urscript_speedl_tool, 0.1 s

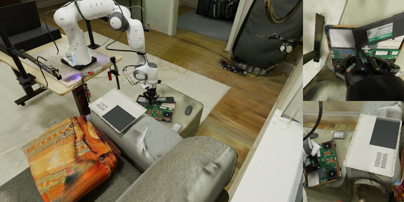R -3 1024 1135, -4 100 -2, 97 3 -24, 19. Camera 1056, 0 67 75, 100 0 0

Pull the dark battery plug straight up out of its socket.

speedl(in_tool([0.000, 0.000, 0.000, 0.00, 0.00, 0.00]), a=5)
rq_move(254)
